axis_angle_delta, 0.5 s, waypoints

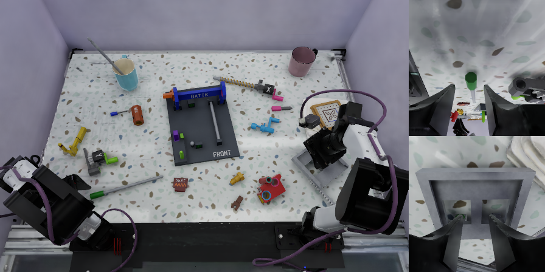R 231 -371 45, 23 13 -97, 57 -82 3, 42. L 123 373 32, 6 -24 -97, 95 30 -1, 44. Camera -168 10 949, 48 0 -88, -1 -100 0

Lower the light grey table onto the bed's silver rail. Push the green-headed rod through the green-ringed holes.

right position: -0.1 -0.5 -2.3; rotation: -0.04 0.32 0.95 0.4; gripper: 4.2
left position: 0.8 -0.8 -1.6; rotation: 0.11 -0.99 0.01 1.5; gripper: 4.4
